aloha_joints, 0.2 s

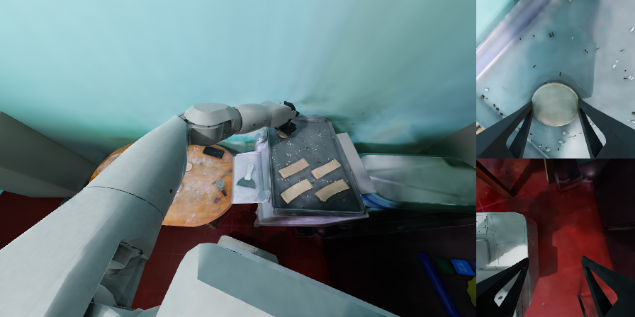R joints 29 -9 -8 47 -2 1 12, 43 -382 -237, 35 0 -94, 0 -100 0, 89. L joints 73 14 -96 -48 98 50 -14, 794 13 268, 30 -15 -94, -44 -90 0, 70. Torso joints -149. Base. Head 18 58. Camera 141 73 925, 50 18 -85, 33 -94 -1
[1.266, 0.250, -1.681, -0.831, 1.702, 0.881, -0.237, 0.78, 0.506, -0.164, -0.132, 0.822, -0.042, 0.025, 0.206, 0.99, -0.149, 0.000, 0.000, 0.000, 0.314, 1.017]

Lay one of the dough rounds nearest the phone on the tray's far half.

[1.266, 0.246, -1.684, -0.826, 1.699, 0.879, -0.233, 0.76, 0.506, -0.164, -0.132, 0.822, -0.042, 0.025, 0.206, 0.99, -0.149, 0.000, 0.000, 0.000, 0.313, 1.019]
